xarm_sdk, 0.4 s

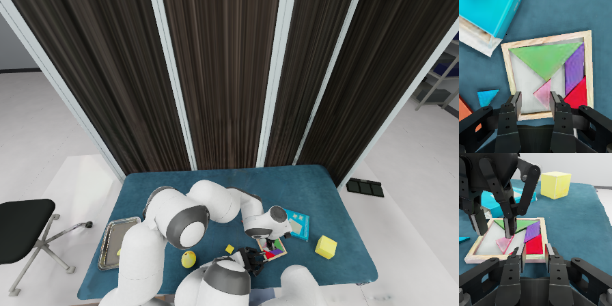R 242 -181 25, 30 -89 -35, -95 -32 0, 26. L 316 -208 39, 4 0 -100, -98 -20 -4, 37. Camera -47 -15 1090, 69 -1 -72, -2 -100 -1
right.set_servo_cartesian([241.7, -180.9, 24.7, 179.8, -69.4, -71.2])
right.set_gripper_position(260)
left.set_servo_cartesian([316.5, -208.0, 39.2, -177.8, -0.3, -78.4])
left.set_gripper_position(371)

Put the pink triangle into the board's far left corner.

right.set_servo_cartesian([240.2, -165.4, -0.8, 179.4, -65.3, -69.8])
right.set_gripper_position(259)
left.set_servo_cartesian([305.1, -209.2, 43.0, -180.4, 0.1, -78.4])
left.set_gripper_position(375)
